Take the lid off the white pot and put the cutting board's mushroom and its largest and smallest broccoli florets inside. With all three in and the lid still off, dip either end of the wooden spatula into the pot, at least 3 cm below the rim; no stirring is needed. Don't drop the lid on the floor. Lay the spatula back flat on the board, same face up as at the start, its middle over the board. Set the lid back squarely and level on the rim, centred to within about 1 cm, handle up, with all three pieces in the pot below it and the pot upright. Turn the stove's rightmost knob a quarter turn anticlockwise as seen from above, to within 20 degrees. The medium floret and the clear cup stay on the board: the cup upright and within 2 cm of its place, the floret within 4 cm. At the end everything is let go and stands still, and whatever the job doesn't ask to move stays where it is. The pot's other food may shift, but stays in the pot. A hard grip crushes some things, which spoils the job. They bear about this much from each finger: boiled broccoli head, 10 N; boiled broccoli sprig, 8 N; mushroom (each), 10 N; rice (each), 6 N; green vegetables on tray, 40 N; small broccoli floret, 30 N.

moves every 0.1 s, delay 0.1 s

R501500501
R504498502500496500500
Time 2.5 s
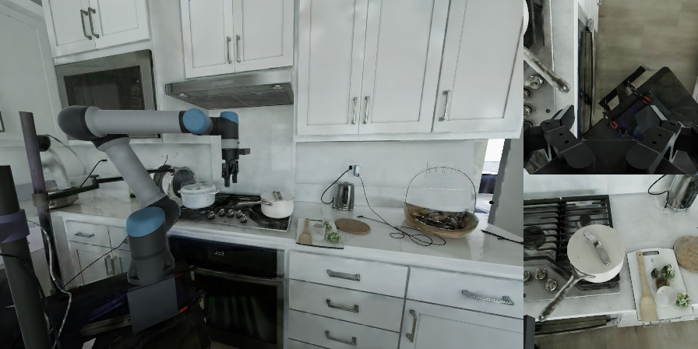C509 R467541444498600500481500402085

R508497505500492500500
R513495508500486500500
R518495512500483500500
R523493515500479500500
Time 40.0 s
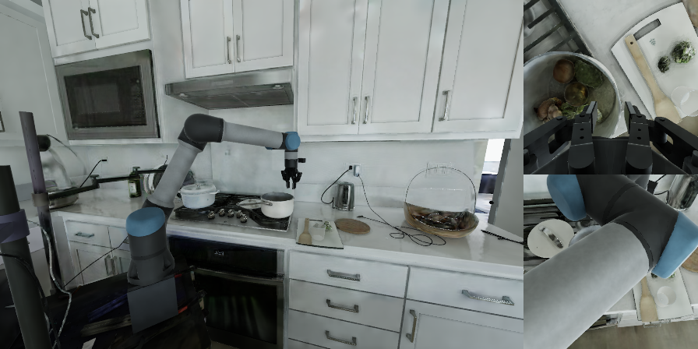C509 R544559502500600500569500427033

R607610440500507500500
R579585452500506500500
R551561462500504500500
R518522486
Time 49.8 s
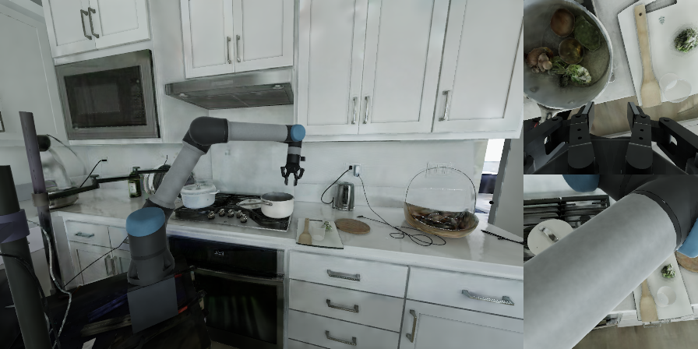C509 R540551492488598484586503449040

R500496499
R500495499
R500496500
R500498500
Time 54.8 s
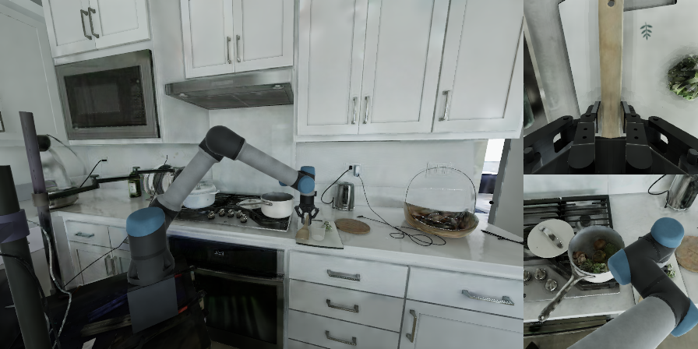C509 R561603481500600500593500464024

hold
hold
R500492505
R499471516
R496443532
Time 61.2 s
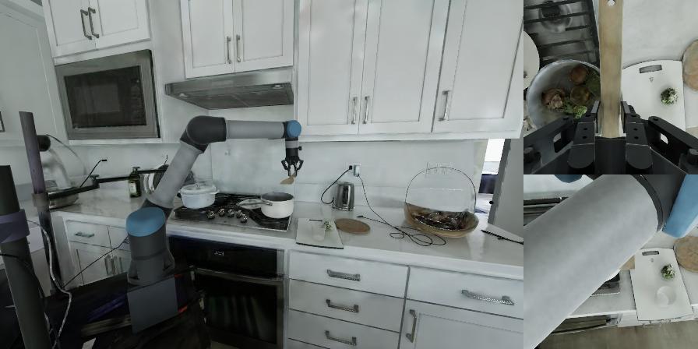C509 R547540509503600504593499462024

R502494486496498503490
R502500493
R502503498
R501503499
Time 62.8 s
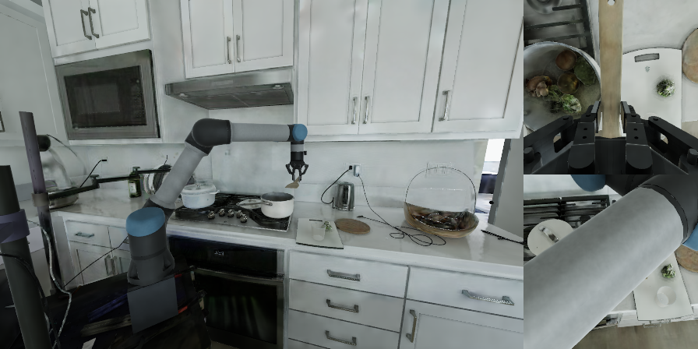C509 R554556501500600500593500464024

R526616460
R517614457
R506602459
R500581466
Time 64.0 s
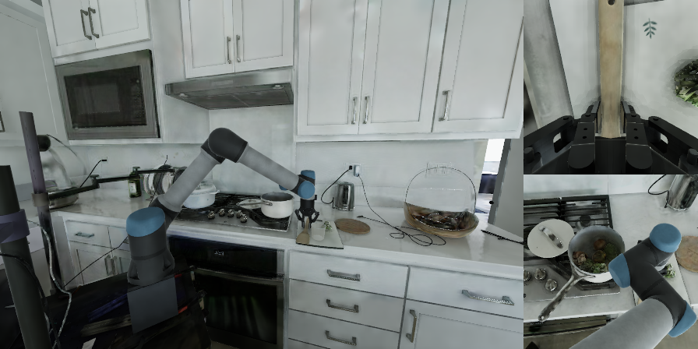C509 R561609481500600500593500464024

R499494500500500500512
R500487500500500500506
R500481500
R501484501
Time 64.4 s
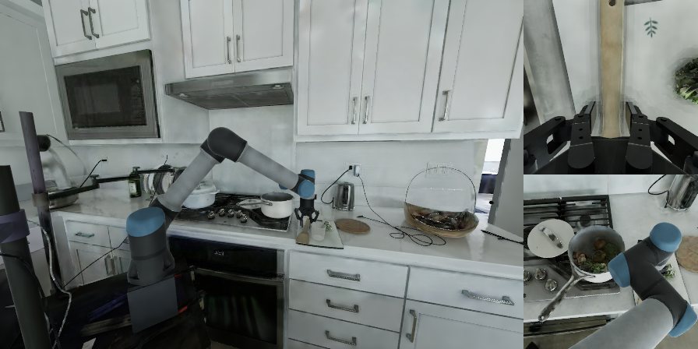C509 R561607481499600500593501464036

R501485501500500499514
R502486501500500499514
R502487500500500499513
R502491501
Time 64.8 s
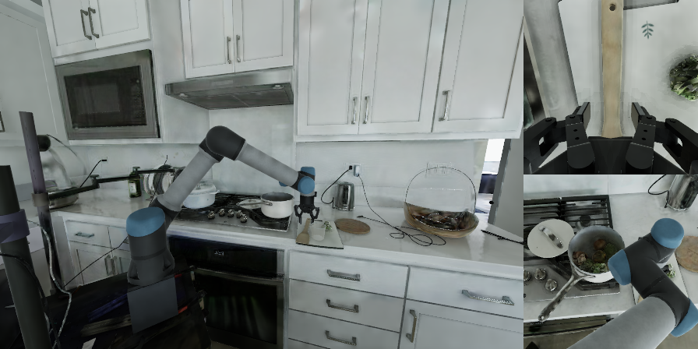C509 R561603481499600500593501464050

R501494501
R501495501
R500496500
R500498500
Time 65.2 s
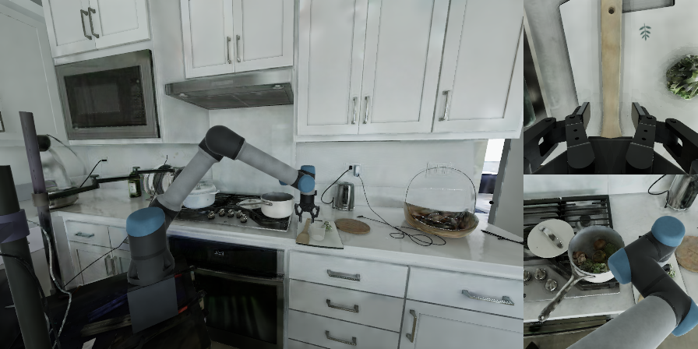C509 R561602481500600500593500464050

hold
hold
hold
R500493503500498500500
R498471510500495500500
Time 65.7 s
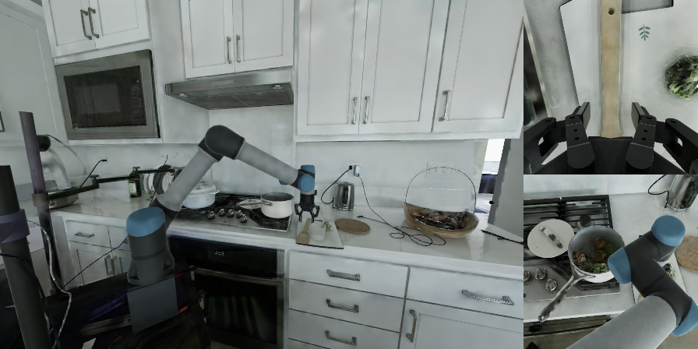C509 R561602481500600500593500464050

R494441520500490500500
R487413528500486500500
R479396531500484500500
R471390530500483500500
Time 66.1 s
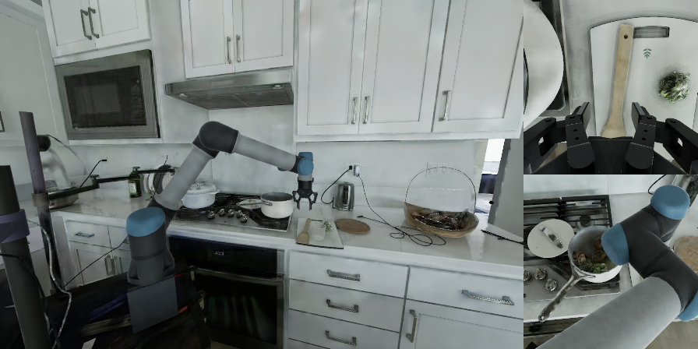C509 R557575490500600500598500478050

R466397525500484500500
R467415519500486500500
R476444511500491499500
R488474505500496499500
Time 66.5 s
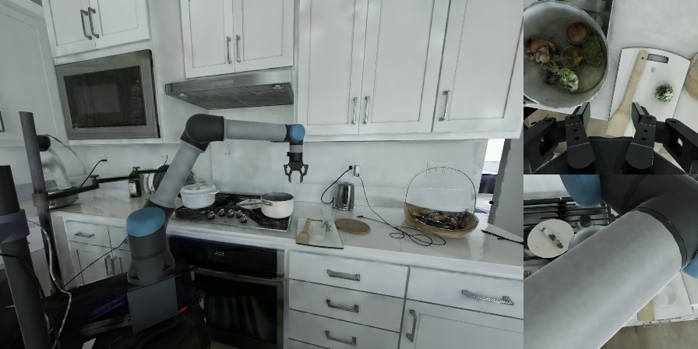C509 R546544497500600500600500495050

R497493501
hold
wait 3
R491510517500497500500
R465533559500489500500
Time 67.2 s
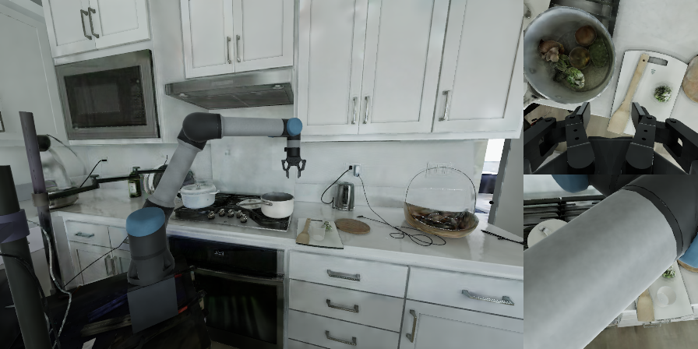C509 R545542498500600500600500497050

R426562609500478501500
R438552587500482501500
R415562594500479501500
R393569594500477500500
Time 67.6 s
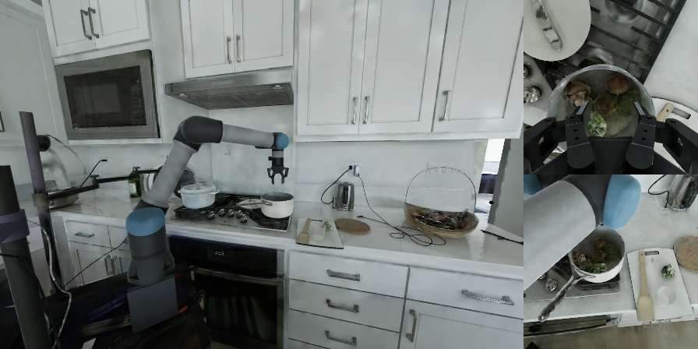C509 R524558528501600500598499518050

R402561582499480501500
R413550559499483501500
R440536535499489501500
R448532530500490500500
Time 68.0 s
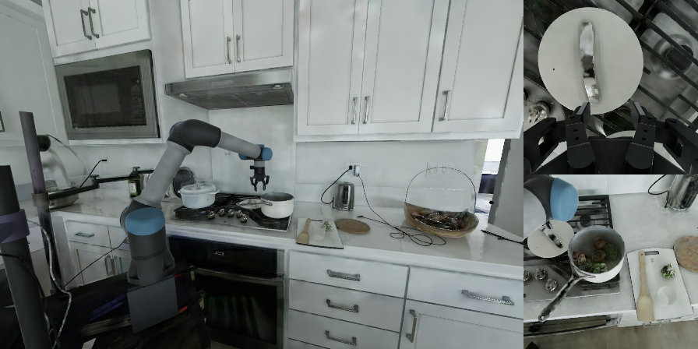C509 R487579556500600500591500542050

R486511506
R499505500
R499503499
R499503499
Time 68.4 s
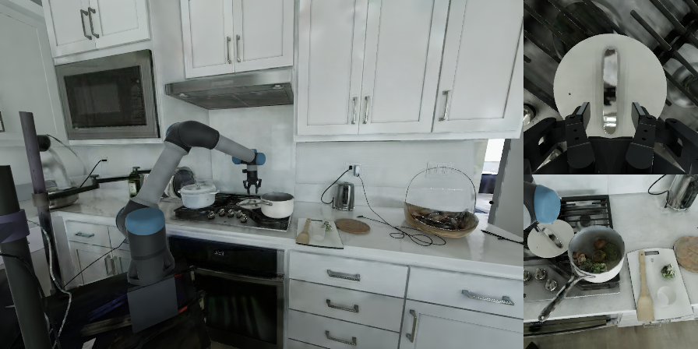C509 R484581558501600500590499544050

R499503499
hold
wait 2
R500515501
R500540501
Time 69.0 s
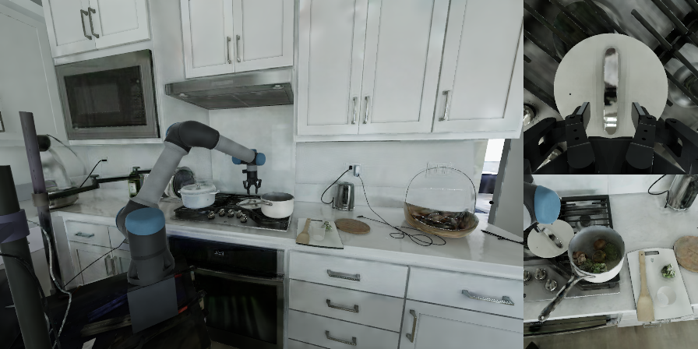C509 R484582558500600500590500544050

R500550500
R499534499
R500512499
hold
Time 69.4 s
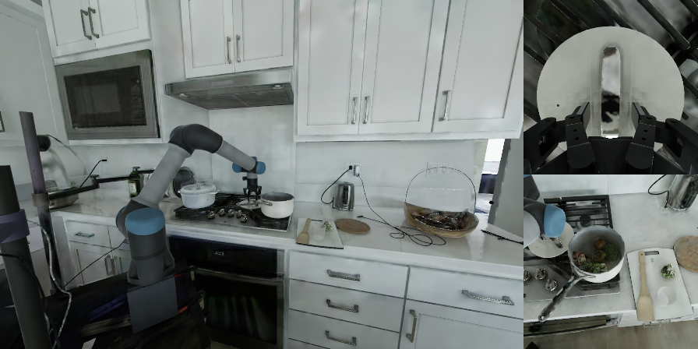C509 R484594558500600500590499544050

hold
hold
R500501500500500501460
R500500500500500500460
R500500500500500500460
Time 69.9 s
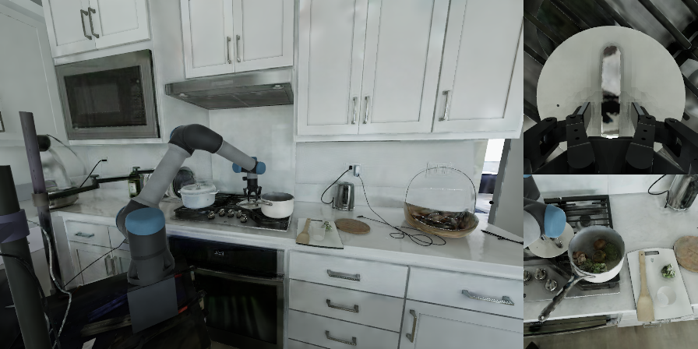C509 R484595558500600500590500544032

R500500500500500500468
R500499500500500500481
R500499500500500500480
R500493500500500500480
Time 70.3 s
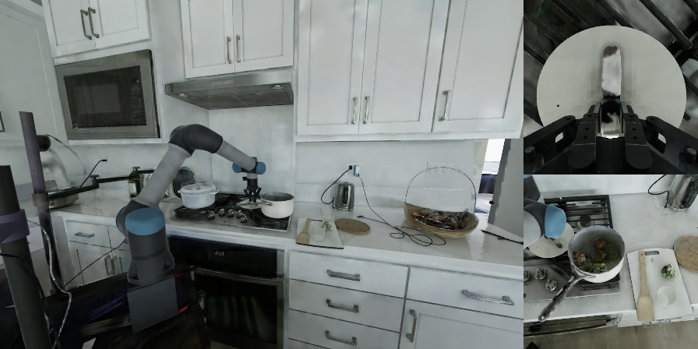C509 R484595557500600500590500544020

R500487501
R500482501
R501479501
R501483501
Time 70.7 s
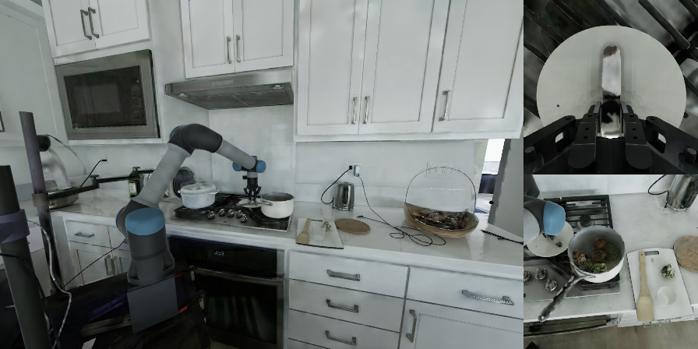C509 R483591557499600499590501544020

R501488501
R501493501
R501493501
R501493501
R501494501
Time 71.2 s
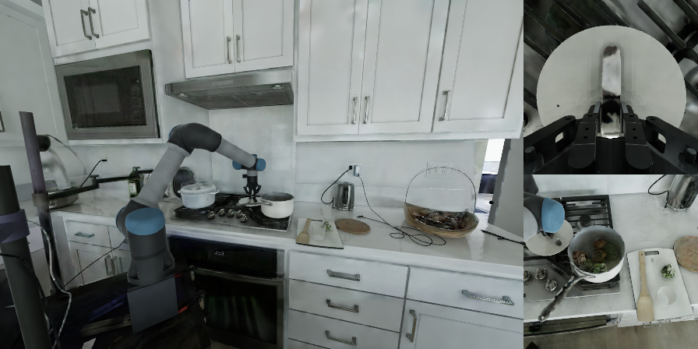C509 R483590557499600499590501544020

R501495501
R501497501
R501498501
hold
